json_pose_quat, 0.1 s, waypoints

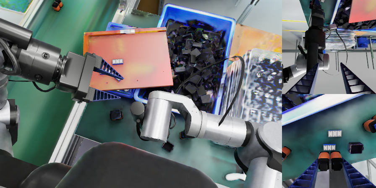R 249 -21 78, 5 -1 -100, -28 -96 0, 55. L 293 101 364, 14 -81 -57, 98 17 0, 53. Camera 143 -10 835, 30 10 -95, 30 -95 0
{"right": {"position": [0.249, -0.021, 0.078], "rotation": [0.002, 0.989, -0.144, 0.028], "gripper": 0.055}, "left": {"position": [0.293, 0.101, 0.364], "rotation": [0.354, 0.570, 0.679, -0.297], "gripper": 0.053}}

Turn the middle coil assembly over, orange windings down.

{"right": {"position": [0.249, -0.021, 0.056], "rotation": [0.003, 0.989, -0.145, 0.027], "gripper": 0.043}, "left": {"rotation": [0.356, 0.575, 0.675, -0.294], "gripper": 0.054}}
